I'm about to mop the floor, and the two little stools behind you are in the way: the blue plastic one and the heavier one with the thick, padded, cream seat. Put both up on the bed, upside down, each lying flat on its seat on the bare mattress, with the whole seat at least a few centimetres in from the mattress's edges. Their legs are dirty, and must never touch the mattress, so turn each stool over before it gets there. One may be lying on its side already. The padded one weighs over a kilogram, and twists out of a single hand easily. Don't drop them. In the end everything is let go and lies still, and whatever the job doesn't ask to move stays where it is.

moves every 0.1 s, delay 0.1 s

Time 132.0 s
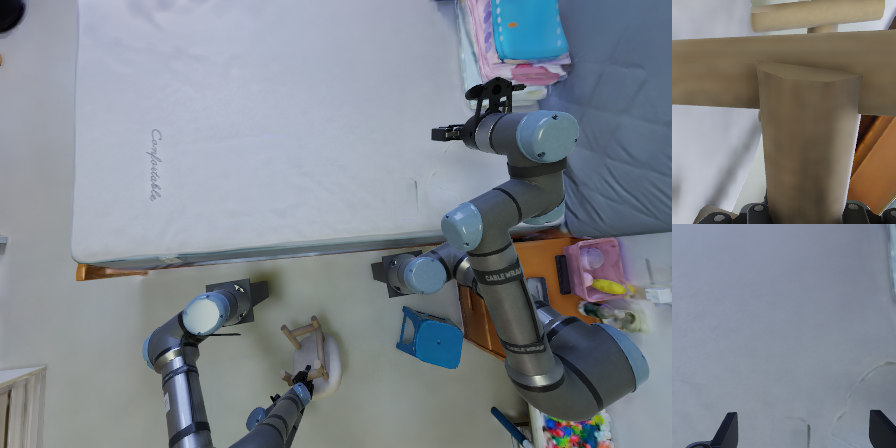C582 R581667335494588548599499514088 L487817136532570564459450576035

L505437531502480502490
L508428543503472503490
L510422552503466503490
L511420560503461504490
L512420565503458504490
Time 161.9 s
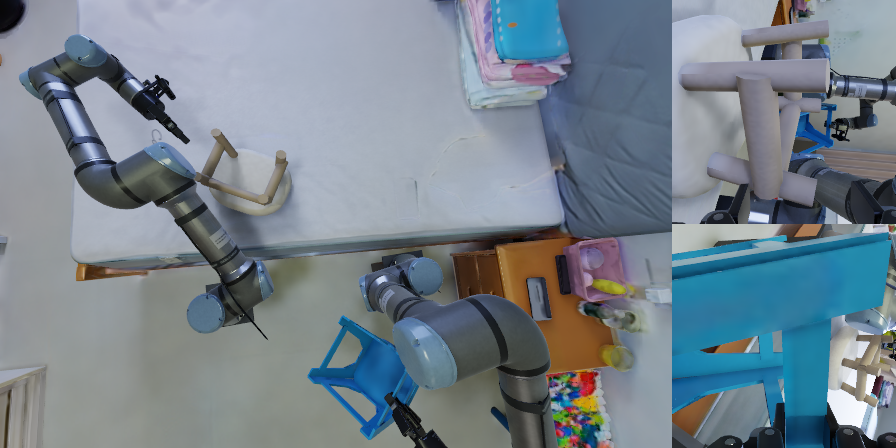C582 R542706158445553565455416530026 L385721348573518434516402491072

R435409549503519505490
R437413557504521505490
R438416563504522505490
R441422571505523506490
R443427578506524506490
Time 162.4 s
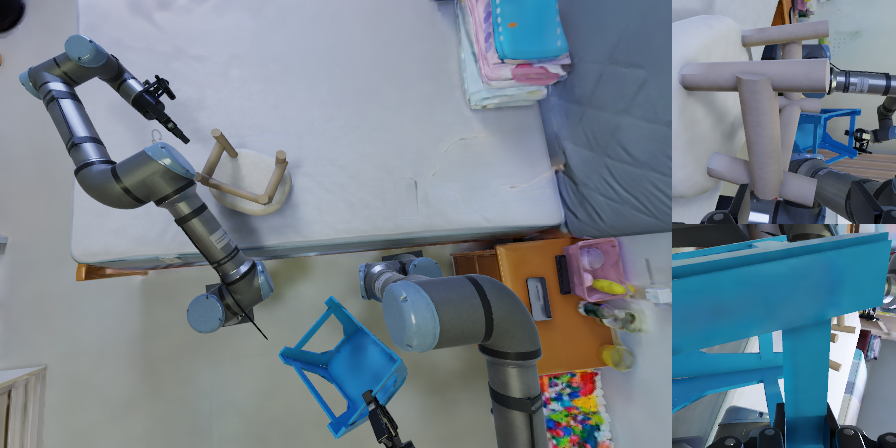C582 R523680173458547577466413534026 L385721348573518434516402491072

R447435586506525506490
R450441593507525505490
R456451600507526505490
R461459606507526504490
R467470611507526504490
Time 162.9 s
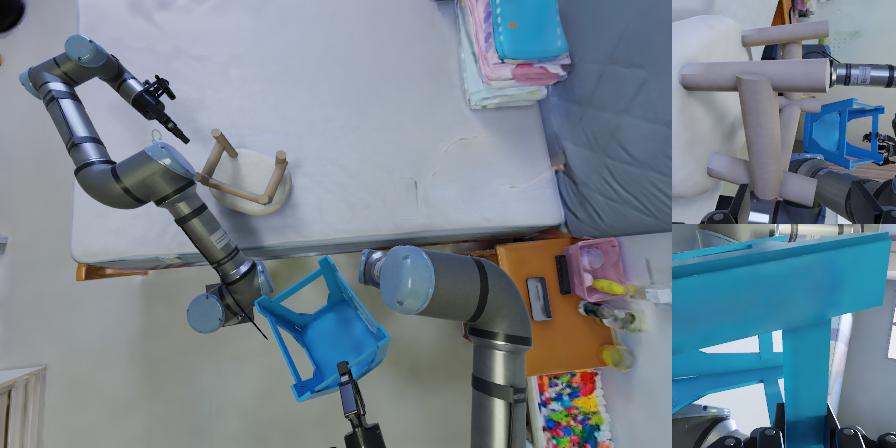C582 R508662200477539589480409535026 L385721348573518434516402491072

R472478615508525504490
R479489617508524503490
R484496619508524503490
R490505619508522502490
R495511620508522502490
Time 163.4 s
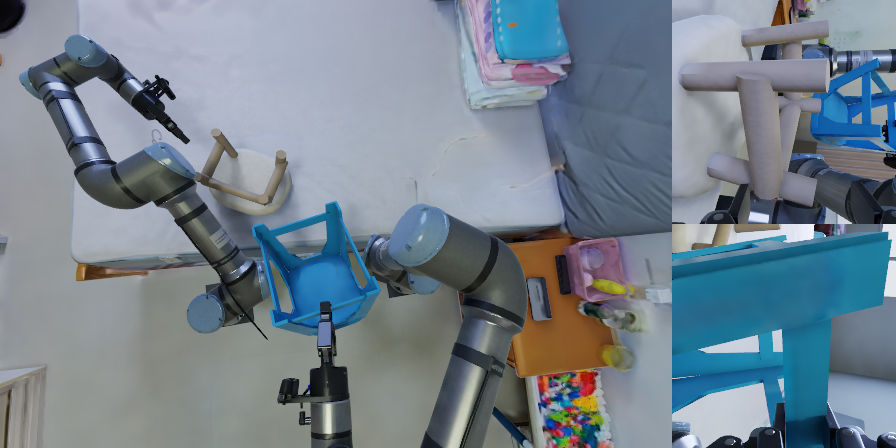C582 R500658237502531595493405531026 L385721348573518434516402491072

R500518619507520501490
R504523618507519501490
R509529617507517501490
R512532615507516501490
R516536614506515501490
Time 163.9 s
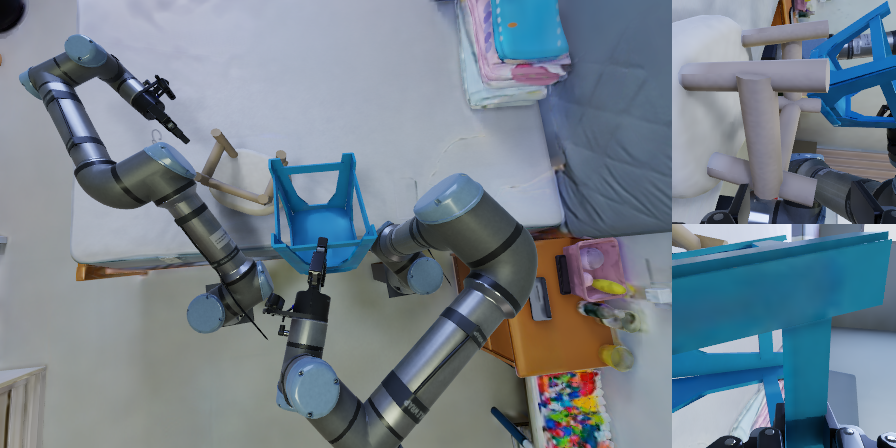C582 R500664269519524595499403525026 L385721348573518434516402491072

R519539612506514500490
R523542611505512500490
R527545609504510500490
R531549604503506500490
R535552599502503500490
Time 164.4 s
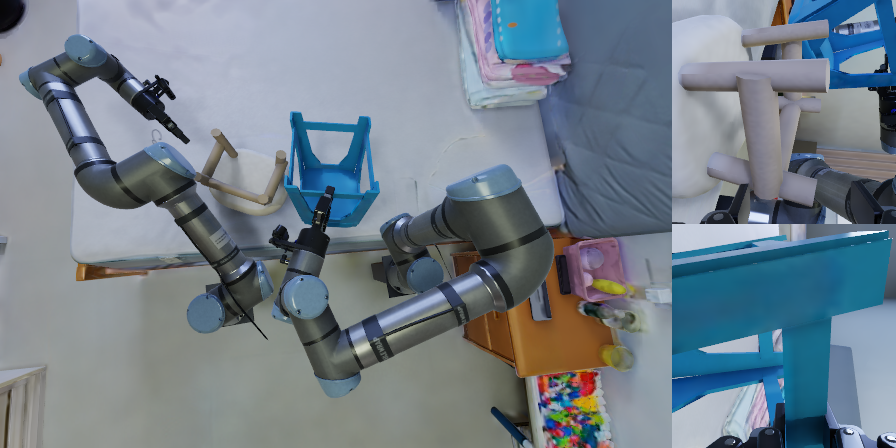C582 R506678305531519593502402519026 L385721348573518434516402491072

R532560574502498500490
R528567551503493500490
R520565520506493500490
R512560497509494499490
R507553480513496499490
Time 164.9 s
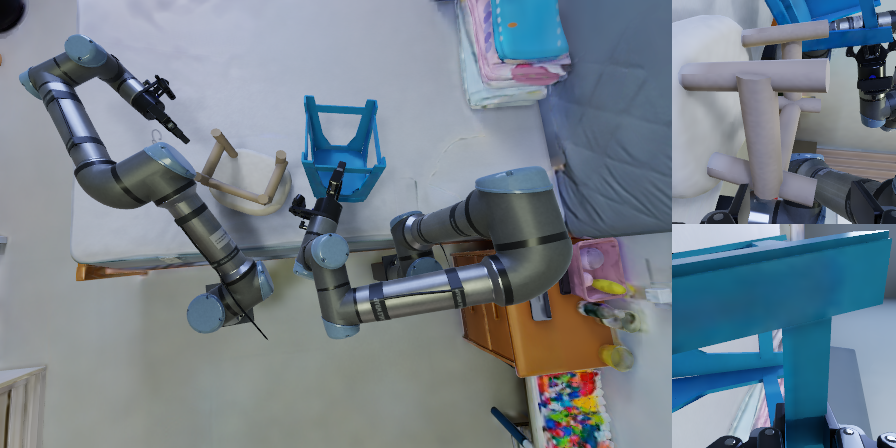C582 R514697318527515595501401515026 L385721348573518434516402491072

R502546469517497499490
R501543463519499499490
R501541460521499500490
R501539461521500500490
R501538463520500500490
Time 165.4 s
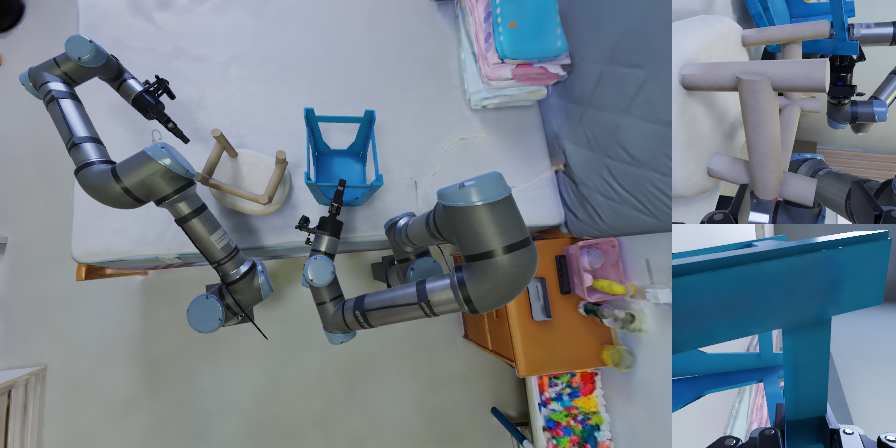C582 R514711308526496596500400496026 L385721348573518434516402491072

R501533469517500500490
R500529474514499500490
R500520483510499500490
R500513489506499500490
R501507494504500500490
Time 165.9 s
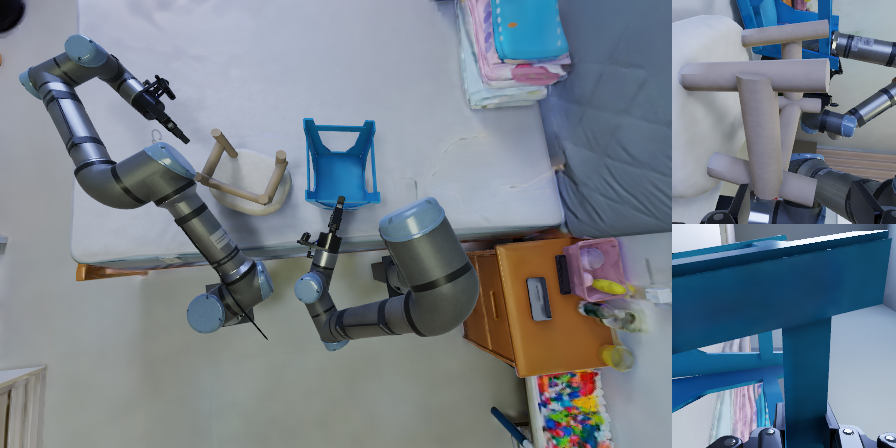C582 R514718301526484595500401483026 L385721348573518434516402491072

R501503497
hold
hold
hold
hold
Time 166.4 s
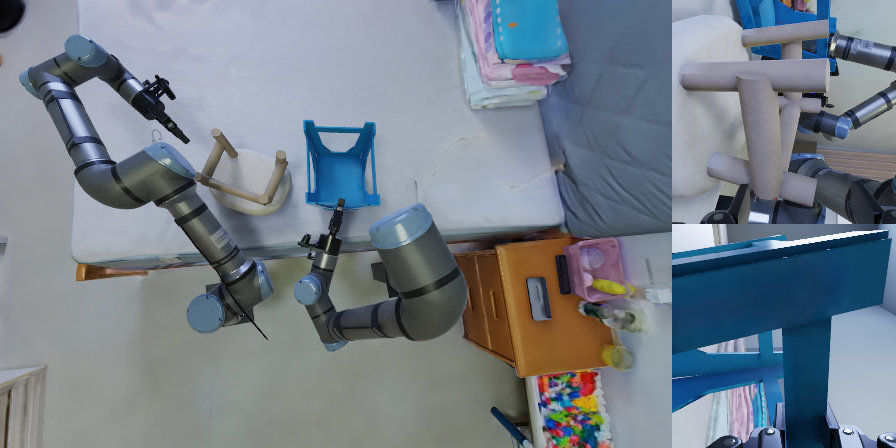C582 R514719300526482595500402481026 L385721348573518434516402491072

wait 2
R499501501
R499502501
R500503501
R500504501
R500504500
R500505500
R500504501
R500504501
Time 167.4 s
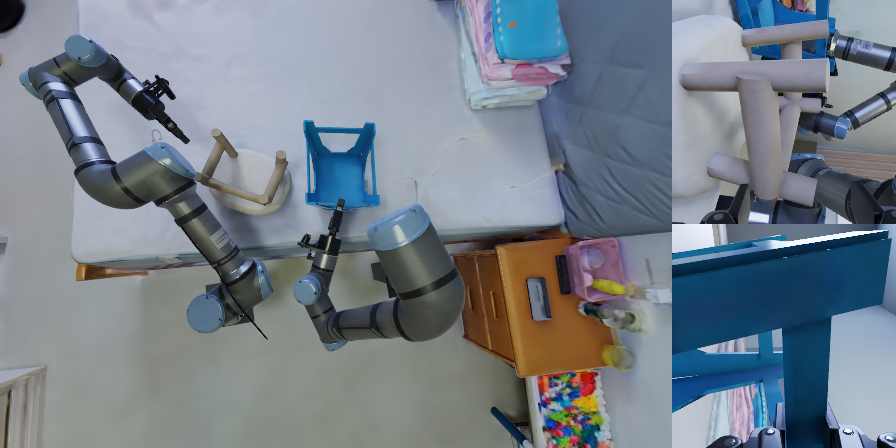C582 R514720300526482595500402481026 L385721348573518434516402491072

R500504501
R500504501
R501504501
R501504501
R501505501
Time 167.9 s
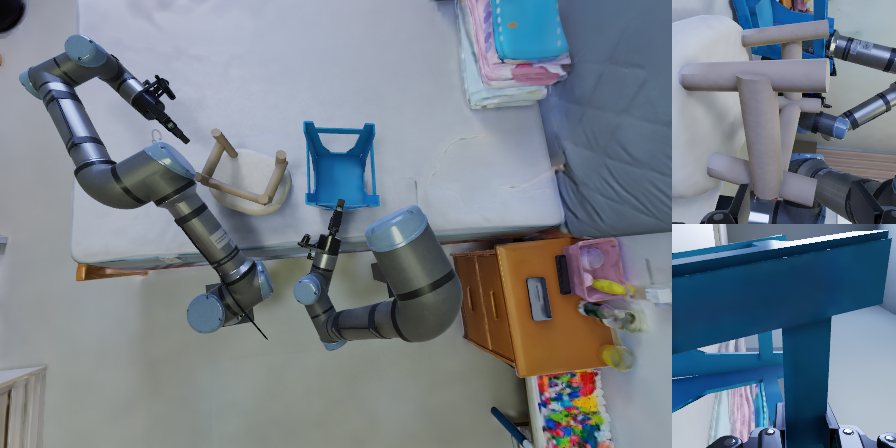C582 R514721300526482595500402481026 L385721348573518434516402491072

R500504500
R500504500
R500504500
R500504500
R501504500
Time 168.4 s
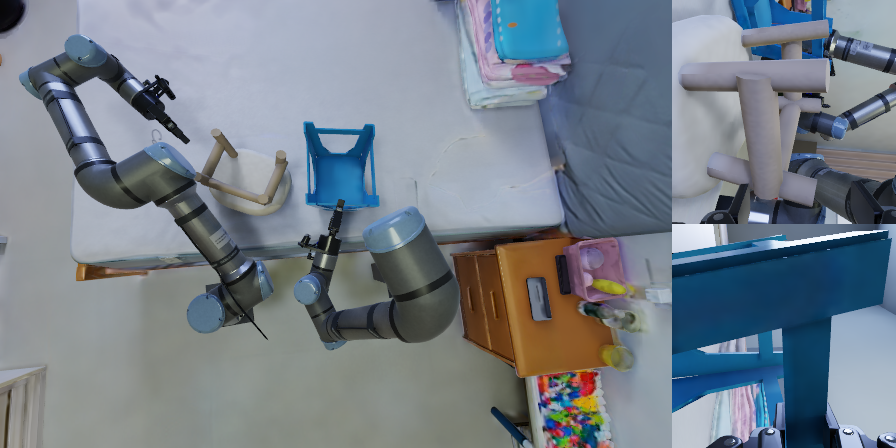C582 R514722300526482595500402481026 L385721348573518434516402491072

R501504501
R501505501
R500504500
R500504500
R500504500
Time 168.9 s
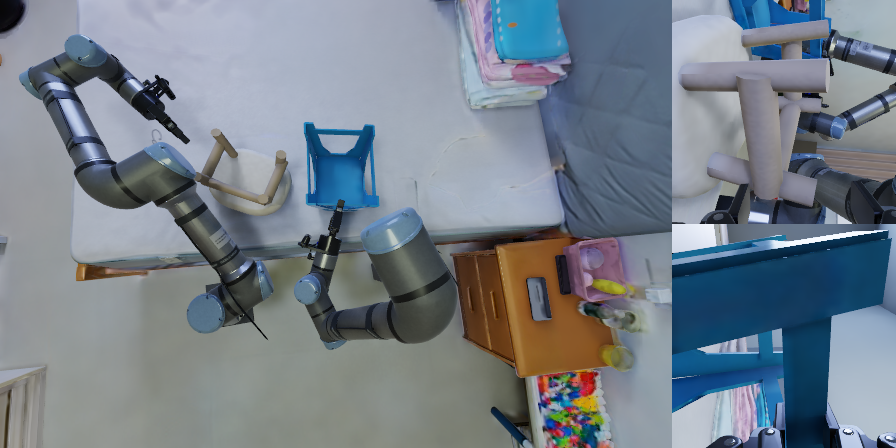C582 R514723300526482595500402481026 L385721348573518434516402491072

R500504500
R500504500
R500505501
R500505501
R500505501
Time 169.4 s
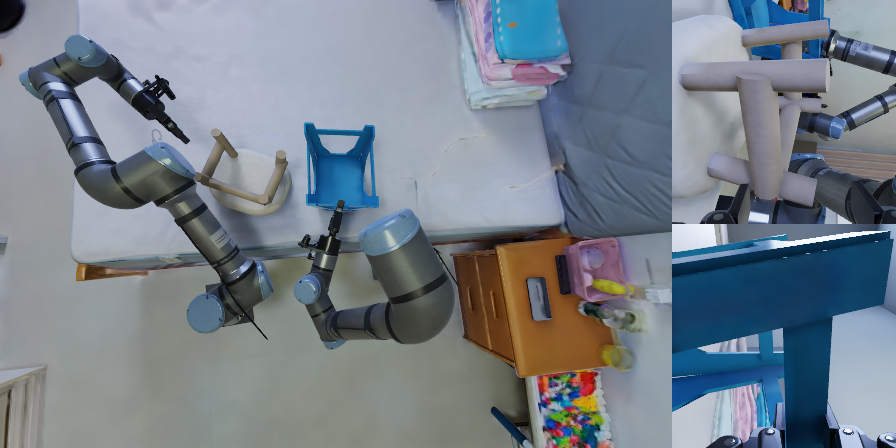C582 R514724300526481595499402481026 L385721348573518434516402491072

R500500500
R500500500500500500490
R500499500
R500498500
hold
R500498500500500500540
R500499500500500500540
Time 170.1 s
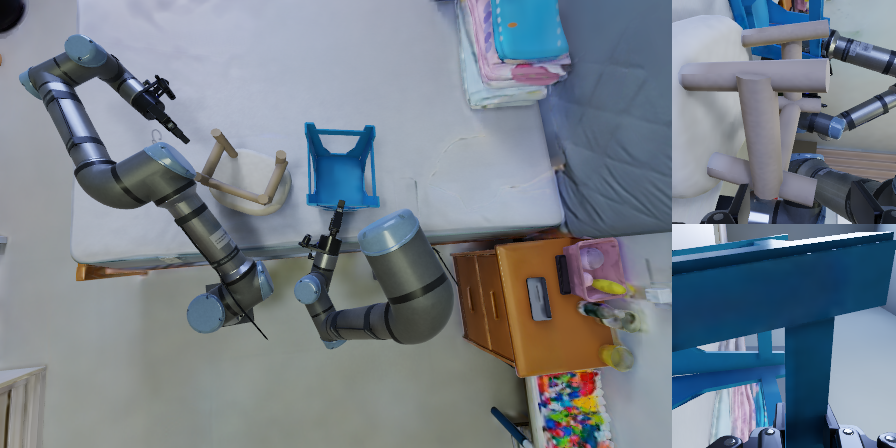C582 R514724300526481595499402480026 L385721348573518434516402491072

R500499500500500500540
R500500500500500500540
R500500500500500500535
R500500500500500500520
R500500500500500500505
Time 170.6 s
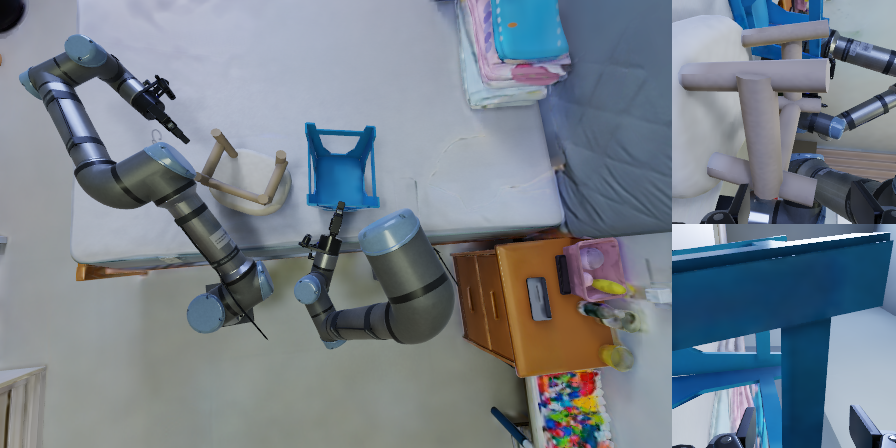C582 R514723300526481595499402480066 L385721348573518434516402491072

R500500500500500500505
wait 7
R498501494
R497502488
R494504476
R491506467
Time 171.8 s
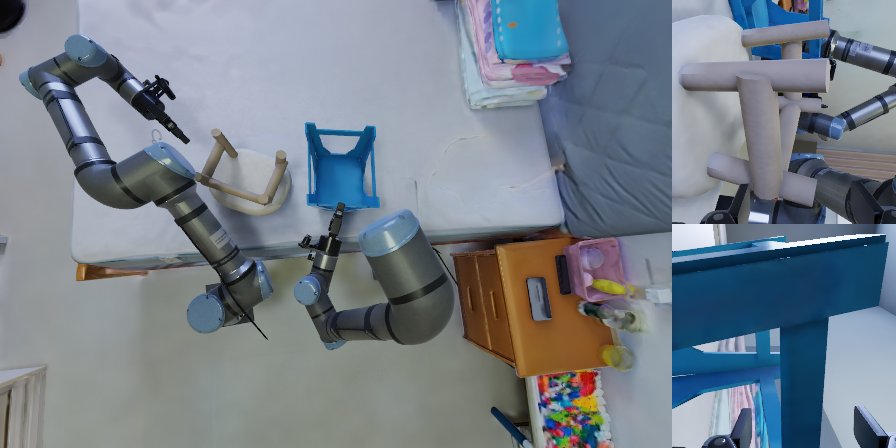C582 R514723298526481595499402480071 L385721348573518434516402491072

R489505456
R488505448
R490500441
R492495436
R499487439
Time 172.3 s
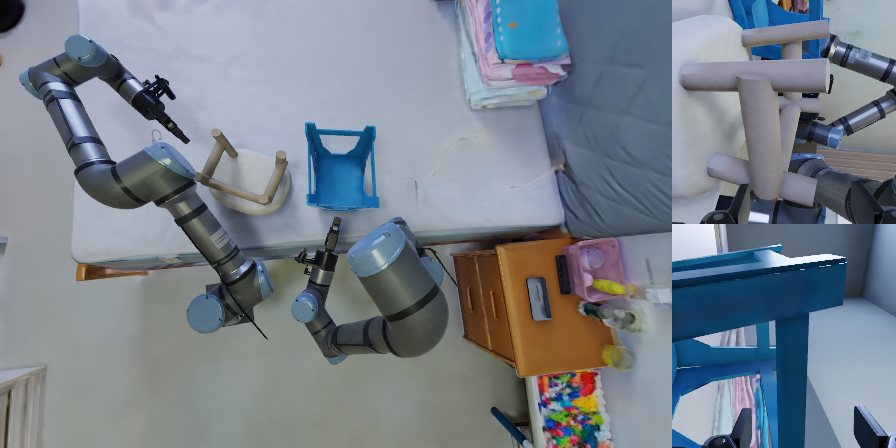C582 R510724282526481595499402480071 L385721348573518434516402491072

R505480443
R509478456
R512478467
R509484479
R507489488
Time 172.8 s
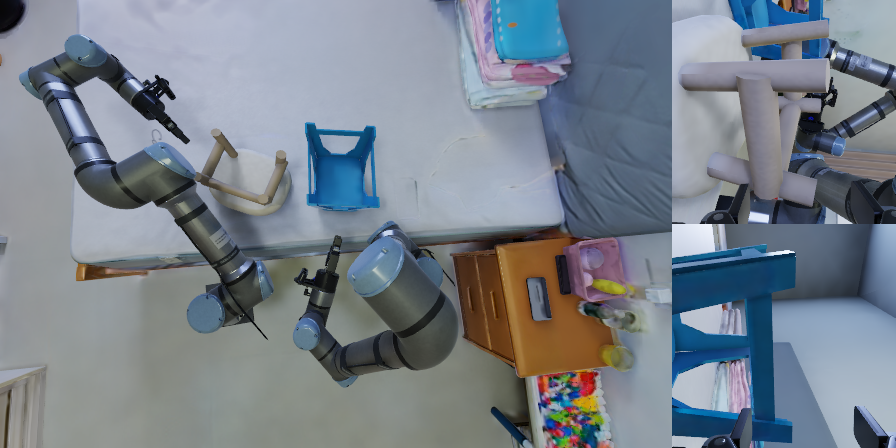C582 R512719270526481595499402480071 L385721348573518434516402491072

R504494493
R502497497
R501498499
hold
hold
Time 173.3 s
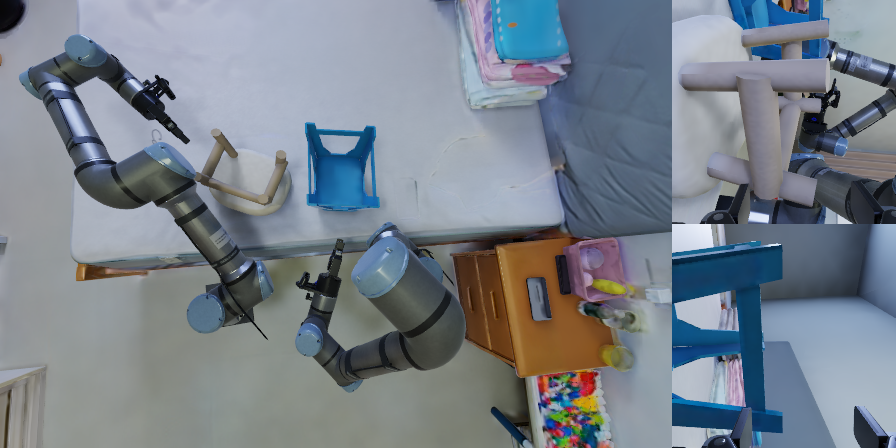C582 R513717268526481595499402480071 L385721348573518434516402491072

hold
hold
hold
hold
hold
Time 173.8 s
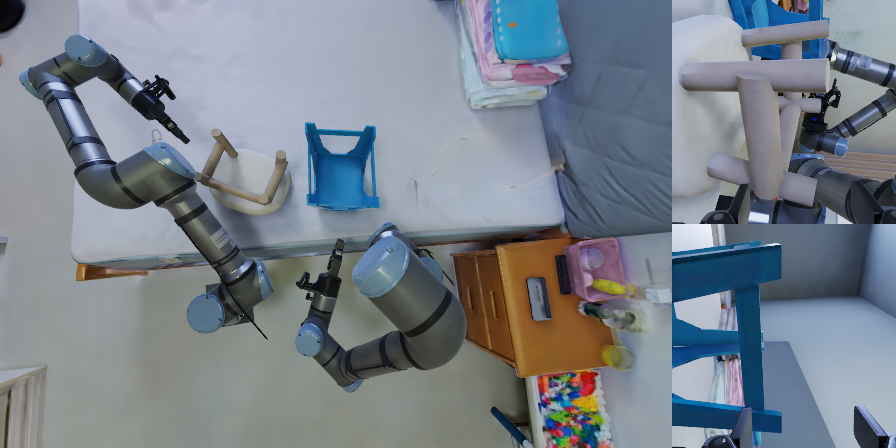C582 R513717268526481595499402480071 L385721348573518434516402491072

hold
hold
hold
hold
hold
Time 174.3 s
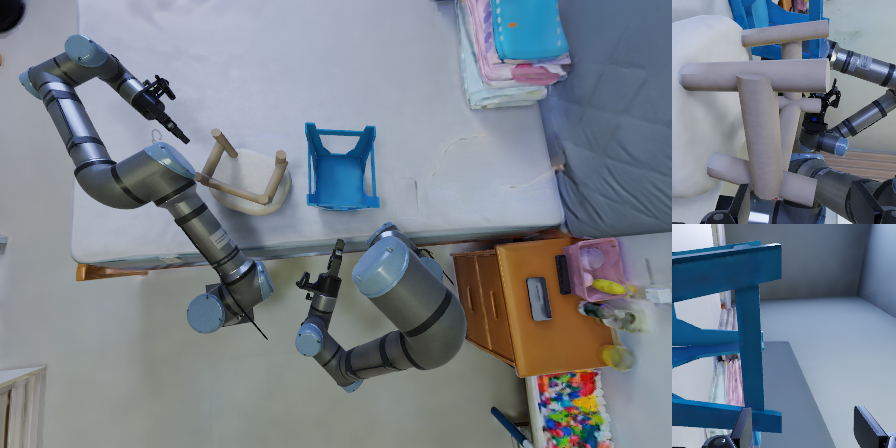C582 R513717268526481595499402480071 L385721348573518434516402491072

done
